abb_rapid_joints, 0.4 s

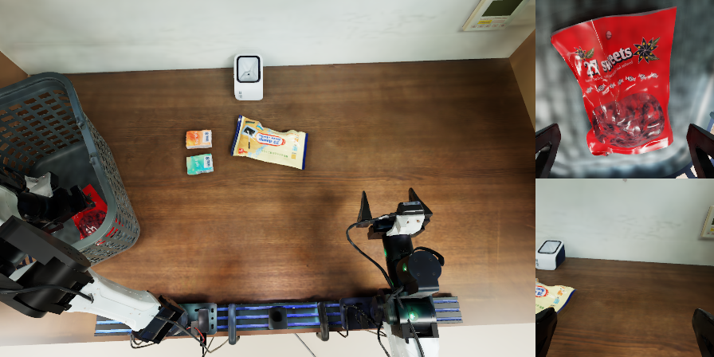R joints -1 0 2 -5 0 -1, 244 -247 202, 100 0 -6, 0 -100 5, 95. L joints 50 111 84 -63 10 21, 253 502 94, 12 -13 -98, 48 -86 17, 95. Camera 34 17 895, 35 0 -94, -3 -100 -1
T_ROB_R: MoveAbsJ [-0.5,0.2,1.6,-5.1,-0.1,-1.4], vmax, fine, tool0;
T_ROB_R: g_MoveTo 95.4;
T_ROB_L: MoveAbsJ [49.5,111.5,83.8,-63.1,9.9,21.3], vmax, fine, tool0;
T_ROB_L: g_MoveTo 95.2;

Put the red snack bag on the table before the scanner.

T_ROB_L: MoveAbsJ [49.0,111.2,80.3,-58.4,10.0,12.3], vmax, fine, tool0;
T_ROB_L: g_MoveTo 95.8;
